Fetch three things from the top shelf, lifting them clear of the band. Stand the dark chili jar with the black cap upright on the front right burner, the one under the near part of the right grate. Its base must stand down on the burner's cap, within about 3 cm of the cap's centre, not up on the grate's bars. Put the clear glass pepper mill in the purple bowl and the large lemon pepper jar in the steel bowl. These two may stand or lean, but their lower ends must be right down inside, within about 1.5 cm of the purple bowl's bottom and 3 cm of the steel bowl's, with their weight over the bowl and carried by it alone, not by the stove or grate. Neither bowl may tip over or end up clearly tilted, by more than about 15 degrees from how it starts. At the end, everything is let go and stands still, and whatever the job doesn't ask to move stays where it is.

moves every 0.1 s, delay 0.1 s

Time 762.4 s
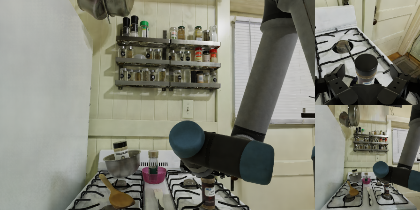C495 R542548392538551577591495458085

R494489490
R494487492
R494485493
R494484493
R495484492
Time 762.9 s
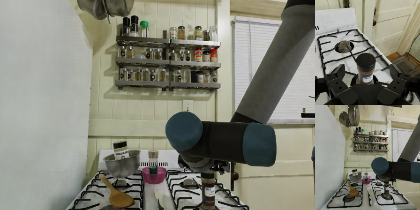C495 R540543388539551577591495458085

R495484492
R495485492
R494485493
R494485493
R494485492
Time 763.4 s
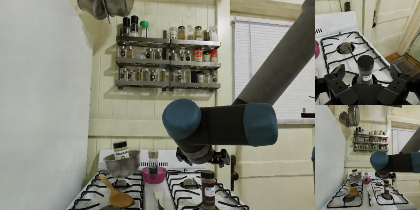C495 R538537384539550577591495458085

R496490495
R497495498
hold
hold
hold
